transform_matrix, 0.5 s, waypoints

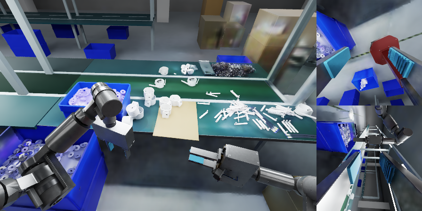R 320 -118 403, 34 94 -4, -1 4 100, 36. L 400 158 300, 0 -1 -100, -42 -91 1, 74. Base. Head 0 41. Camera 56 1 848, 75 0 -66, 0 -100 1
right matrix: -0.939 -0.007 0.343 0.320 0.342 0.043 0.939 -0.118 -0.021 0.999 -0.038 0.403; gripper: 0.036
left matrix: 0.909 -0.417 -0.004 0.400 -0.417 -0.909 -0.009 0.158 0.000 0.010 -1.000 0.300; gripper: 0.074
base: 0.000 0.000 0.000
head: 0.000 0.717

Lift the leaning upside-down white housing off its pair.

left matrix: 0.910 -0.414 0.001 0.400 -0.414 -0.910 -0.006 0.157 0.004 0.005 -1.000 0.300
base: 0.025 0.002 -0.003
